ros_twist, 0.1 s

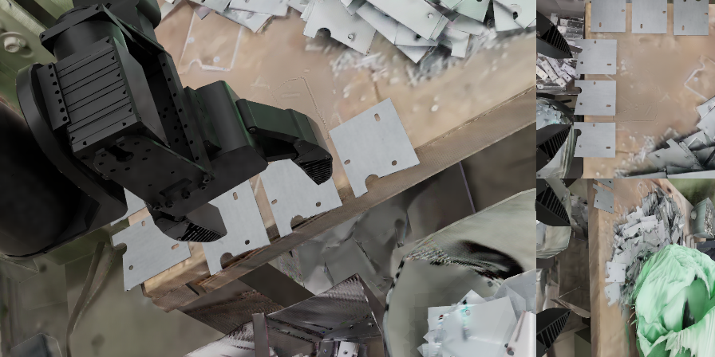R 374 -235 117, 81 11 -58, 13 -99 0, 94. L 454 37 49, 11 2 -99, 17 -98 0, 81. Camera 72 -243 702, 49 34 -80, -12 -88 -45

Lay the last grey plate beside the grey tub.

right_twist: {linear: {x: 0.000, y: 0.000, z: 0.000}, angular: {x: 0.00, y: 0.00, z: 0.00}}
right_gripper: {position: 0.094}
left_twist: {linear: {x: -0.134, y: 0.016, z: 0.043}, angular: {x: 0.02, y: -0.03, z: -0.01}}
left_gripper: {position: 0.088}
